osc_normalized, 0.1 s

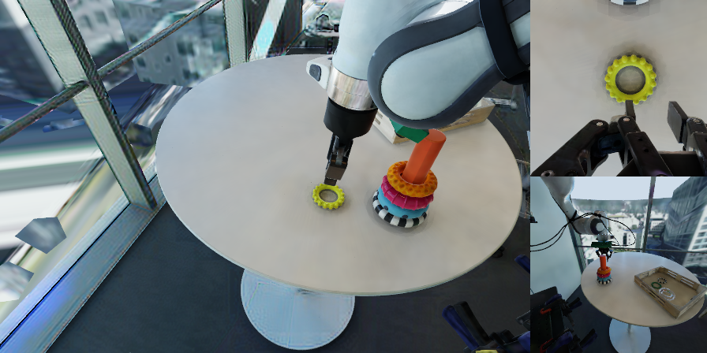R 573 212 91, 2 2 -100, -73 68 0, 35. Camera 281 510 499, 61 -32 -72, -47 -88 -1

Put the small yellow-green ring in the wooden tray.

[-0.006, 0.014, -0.008, 0.000, 0.000, 0.000, 0.19]
